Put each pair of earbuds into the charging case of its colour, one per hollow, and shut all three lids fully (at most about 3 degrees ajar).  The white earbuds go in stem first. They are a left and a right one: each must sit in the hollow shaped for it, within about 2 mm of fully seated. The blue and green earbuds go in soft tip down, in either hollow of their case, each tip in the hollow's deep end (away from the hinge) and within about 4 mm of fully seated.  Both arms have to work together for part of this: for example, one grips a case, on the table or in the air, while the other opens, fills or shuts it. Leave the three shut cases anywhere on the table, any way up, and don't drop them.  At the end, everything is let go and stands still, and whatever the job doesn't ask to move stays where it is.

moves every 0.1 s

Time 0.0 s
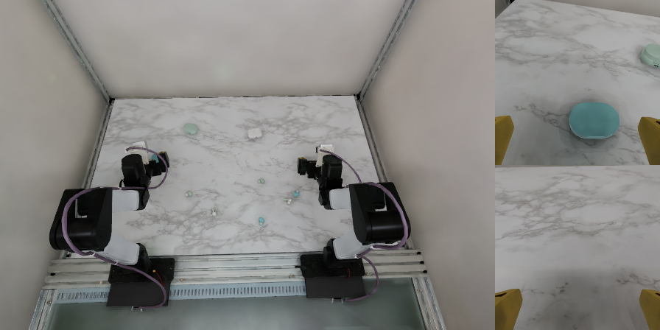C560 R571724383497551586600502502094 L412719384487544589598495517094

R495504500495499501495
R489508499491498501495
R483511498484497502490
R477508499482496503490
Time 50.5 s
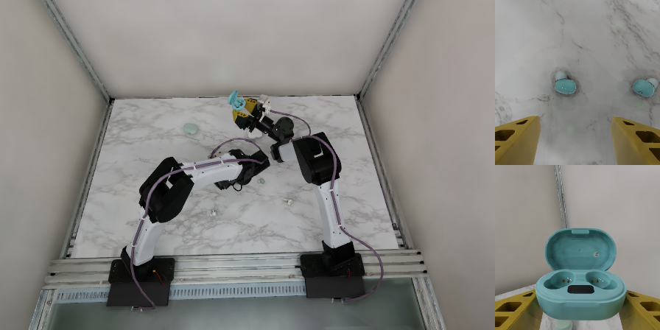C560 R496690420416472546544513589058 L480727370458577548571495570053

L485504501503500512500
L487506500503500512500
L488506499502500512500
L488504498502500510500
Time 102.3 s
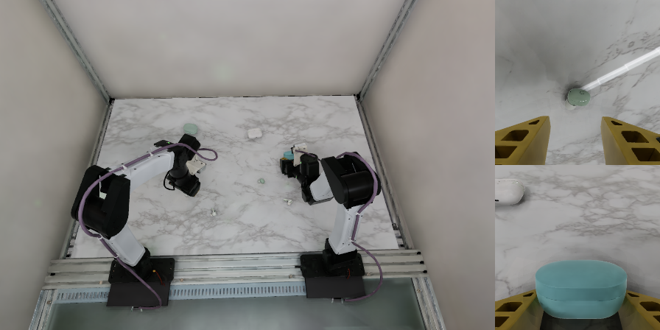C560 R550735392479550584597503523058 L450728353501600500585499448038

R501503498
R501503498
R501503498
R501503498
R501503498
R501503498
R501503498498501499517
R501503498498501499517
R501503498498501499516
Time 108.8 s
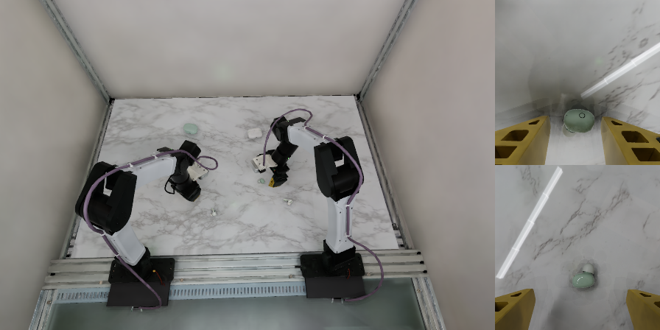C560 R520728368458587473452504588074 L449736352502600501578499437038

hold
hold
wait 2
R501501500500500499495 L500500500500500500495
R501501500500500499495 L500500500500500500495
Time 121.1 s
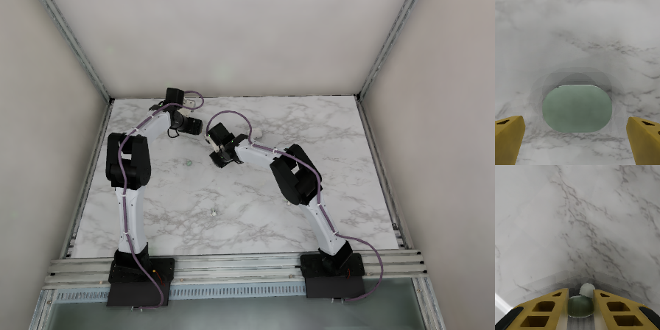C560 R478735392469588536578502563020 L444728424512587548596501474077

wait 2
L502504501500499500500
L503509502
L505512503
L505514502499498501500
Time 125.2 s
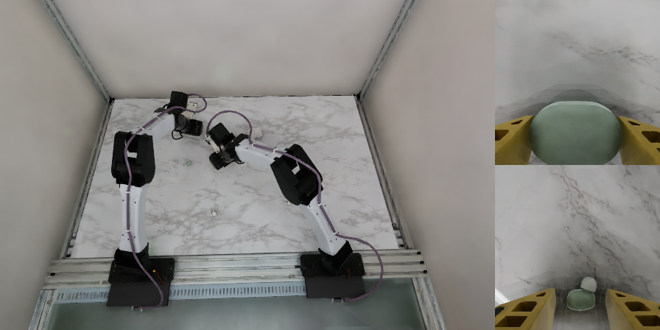C560 R480735390470590533576502565041 L445734427511587548597501476059

R538463482500491491500 L496478495499503500500
R541461484501489491500 L489477486499508500500
R543462487502487491500 L481476477499513500500
R543468485502486490500 L476476472499516500500
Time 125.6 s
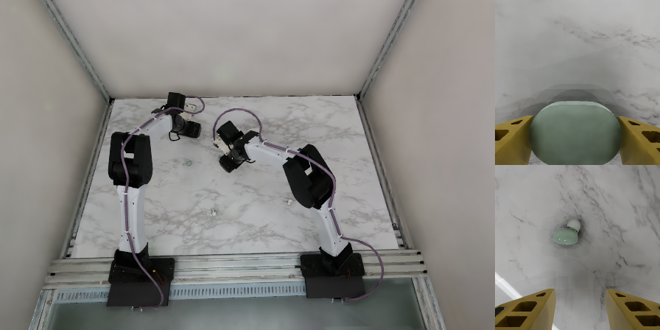C560 R491729384476593527569496572041 L442734423512588546596501472059

R544472481501485489500 L477479473501517499500
R543474478500484489500 L483483476502518498500
R542475478500485490500 L490487477503519498500
R542475477499484490500 L497489487505516497500
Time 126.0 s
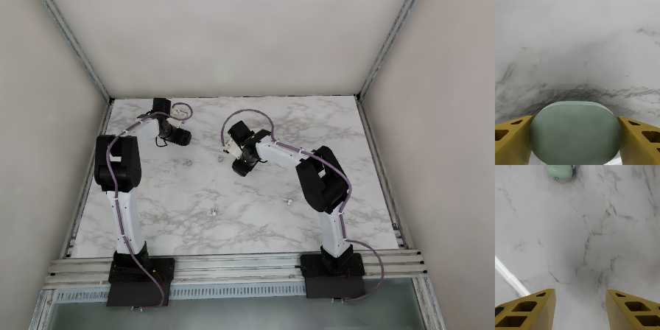C560 R503727378483596521557492582041 L434734415517589542592501461060

R543476476499484491500 L500495492505512497500
R542478475498484491500 L501499496504509498500
R542479472498484491500 L501499496502507498500
R541480470497483492500 L501499495501505499500
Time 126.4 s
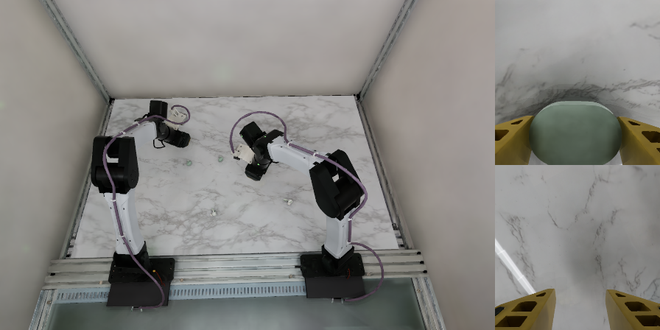C560 R514724372489598516544491589041 L434734415521587545590502456060

R540482469497483492500 L501499494499505499500
R540483467496483493500 L501499494499504499500
R540484466496483493500 L501499493499504499500
R539485465495483493500 L501499493499504499500
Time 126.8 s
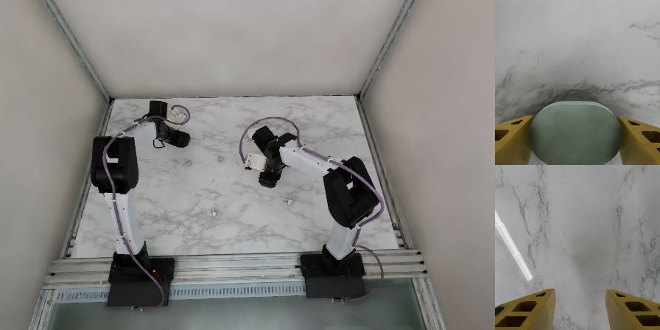C560 R525722364494599509530493595041 L434734415521586546589502455060

R539487463494483493500 L501499493498503499500
R537490463494483494500 L500499493498502499500
R535492463494484495500 L500499494
R527492470495487496500 L500499494
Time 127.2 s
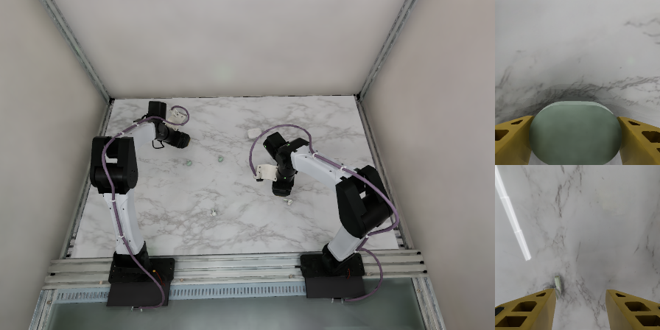C560 R534722356498600503517497599041 L434734415523586545588501453060

R520497477496489497500 L500499495
R516502482497492498500 L500499496
R515505483498494498500 L500499498
R512503488499495499500
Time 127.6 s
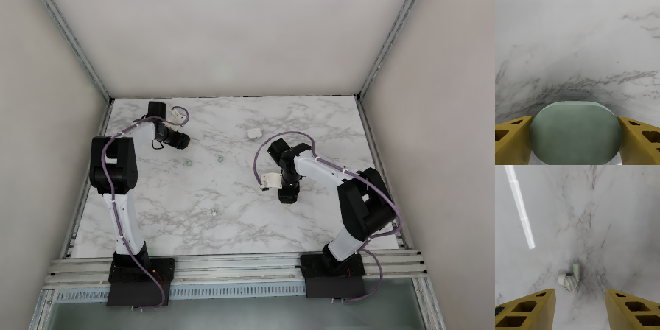C560 R539726349502600496508503600041 L434734413523587544588500452060

R508500493501496501500
R506498498503497502500
R506498497503497501500
R506497497503497501500
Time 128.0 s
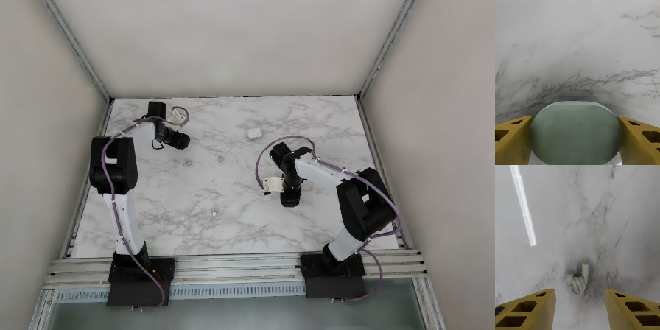C560 R541729347503600495505505600041 L434734413523587543588500452060

R506497497503497501500
R505496498503498501500
R504494500503499501500
R503492501503499502500
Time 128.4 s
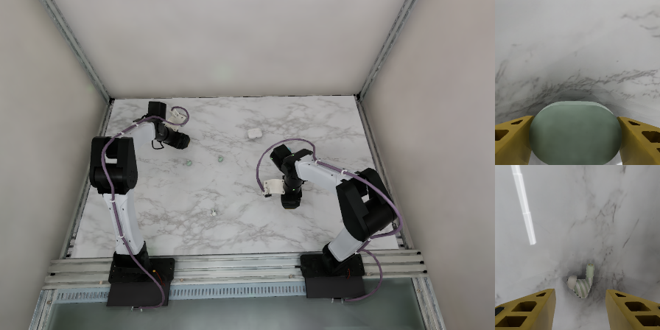C560 R541730346503600495503505600041 L434734413523587543588500452060

R503491501503499501500
R504491500503499501500
R504491500503499501500
R504493499
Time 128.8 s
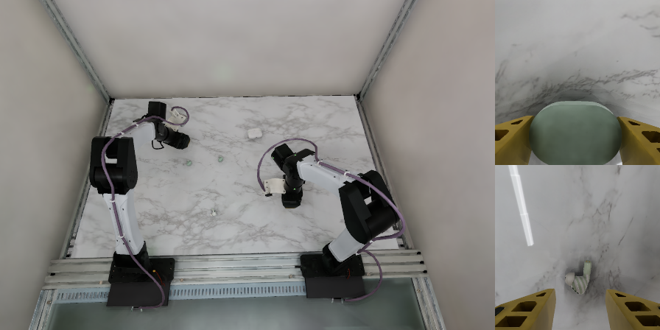C560 R541729347502600496503503600041 L434734413523587543588500452060

R503496499
R502499498
R502501498
R502501498
R502500498
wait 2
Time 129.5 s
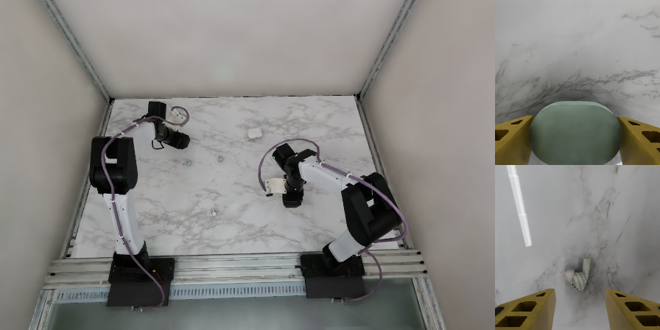C560 R542728347501600498502502600041 L434734413523587543588500453060

L500499501500500500516
L500499501500500500516
L500499502501500500511
L500497505
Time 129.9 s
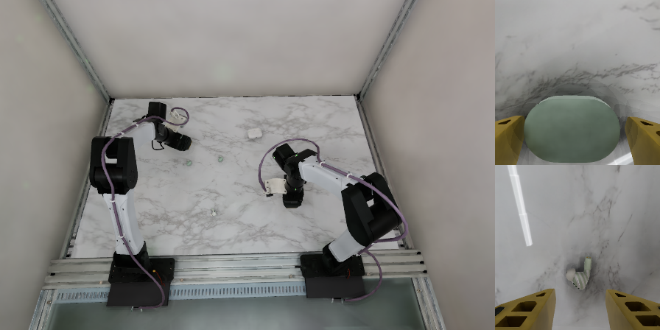C560 R542728346501600497502503600041 L434735412523588541588499453075

L500497506
L500497506
R500502500501502500500 L499485504502499500500
R499505500501503500500 L498474502501498500500
R499507500501504500500 L498471502498490501500
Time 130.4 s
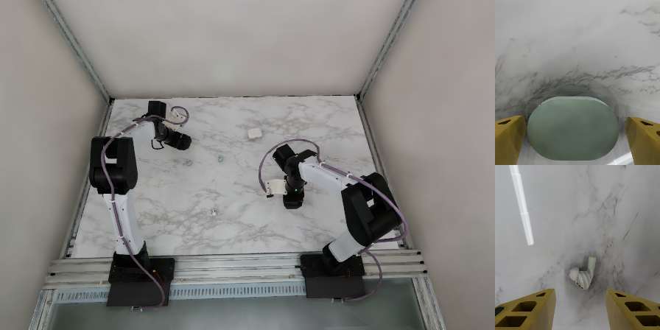C560 R543729345502600496502504600041 L434733412523588542589499454075

R497507501502504500500 L498471500495483501500
R496507504503504500500 L497480499493477503500
R495508505504504501500 L497491495490474504500
R495508507504504501500 L498498493489473505500
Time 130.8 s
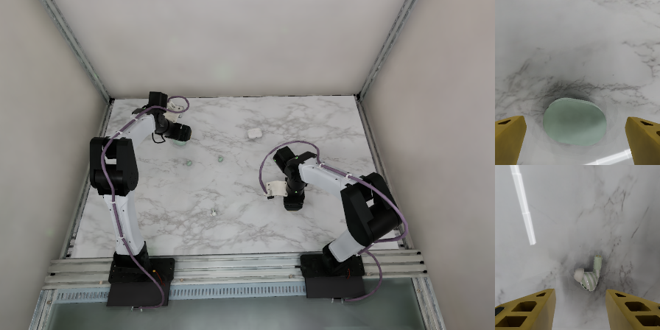C560 R543730344503600496505504600041 L435725414516589542596496472075

R495508506504503501500 L496502493490471506500
R494508507504503501500 L494508493490470507500
R495509507503503501500 L492515492489469508500
R494509507503502501500 L492519491490469508500
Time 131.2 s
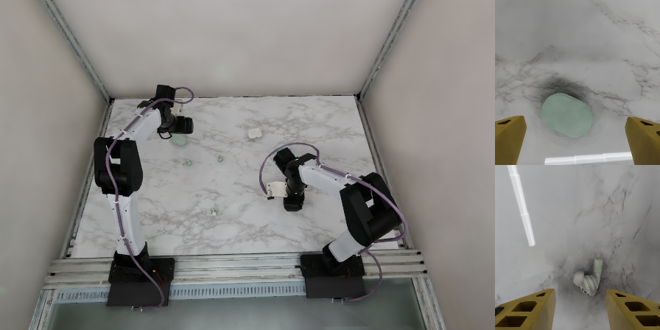C560 R543731345502600497506503600041 L436720415504591541600497498075

R494509506503502501500 L491522490490469509500
R495510505 L491521489491468510500
R495511505 L491518491493468511500
R495511505 L491515490495469511500
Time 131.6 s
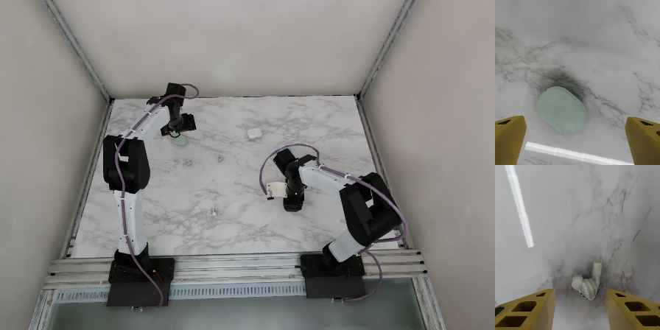C560 R543732345502600498506502600041 L437720415490592537597500526075

R495511505 L490514489497469512500
R495510504 L489512489498469513500
R495509504 L489511490500469514500
R496509504 L489510489501470514500
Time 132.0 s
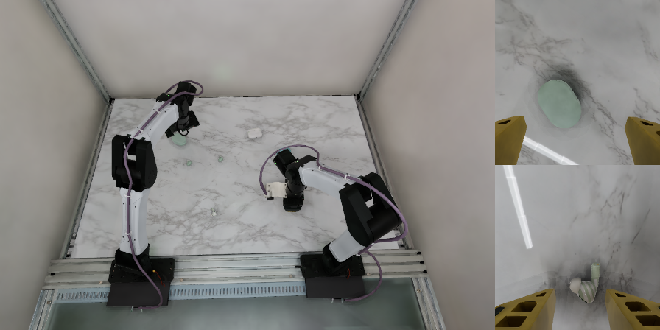C560 R543733345501600499506501600041 L439718415476591535586503551075

R496509504 L489509488502470515500
R496508504 L489507489504471515500
R496507503 L489506489506472516500
R497504502 L489507488507473516500
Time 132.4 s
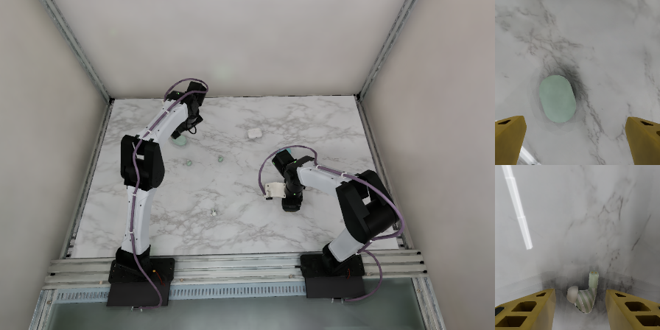C560 R542735346502600499507501600041 L440716415463586535569501572075

R498502501 L488507489508473517500
L487514491506478516500
L485520492504484514500
L484523491501489513500
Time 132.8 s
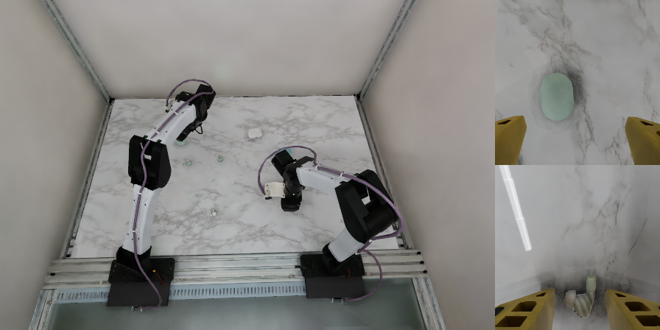C560 R542735346501600500508500600041 L441716414452581534554497584075

L485524492499492513500
L487525492499494512500
L488528493498495512500
L490529493498496512500
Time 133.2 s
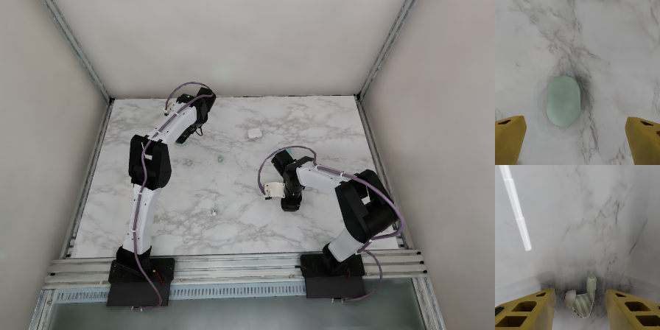C560 R542735346501600500508500600041 L439718413448579533549496587075

L491525495498497511500
L491523494497498511500
L491521494496499511500
L491521493496500511500
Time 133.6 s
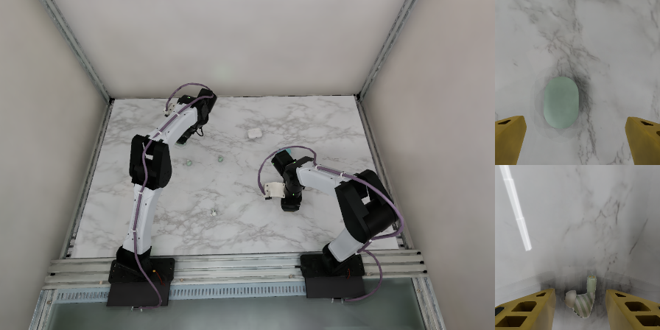C560 R542735346501600500508500600041 L439719414447578533547494588075

L491521493495500511500
L492521493495500511500
L493515495496500509500
L494508496498500507500
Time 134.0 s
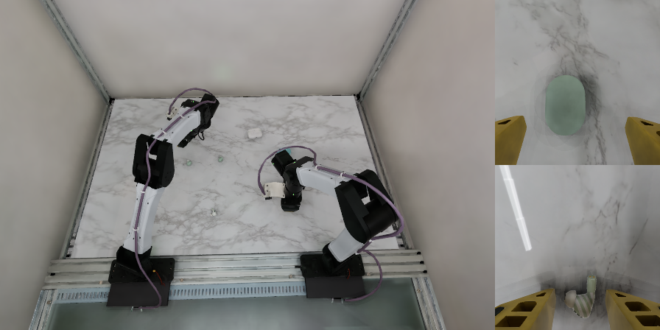C560 R542735346501600500508500600041 L438724413442576531548500588075

L495501497499500504500
L496498499
L498497500
L499498500
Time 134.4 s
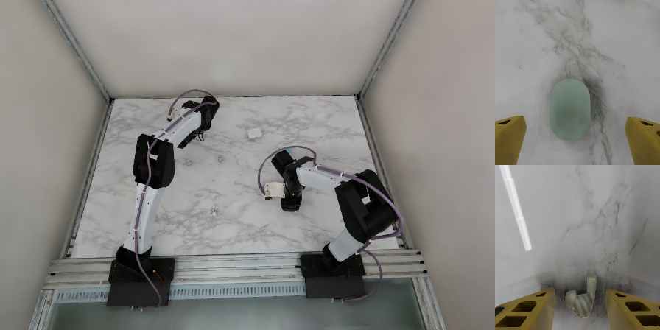C560 R542735346501600500508500600041 L437724412440574531547502588075

hold
hold
R501500500499500500495 L500499499500500500495
R501500500499500500495 L500499499500500500495
R500499500499500500490 L500499499500500500490
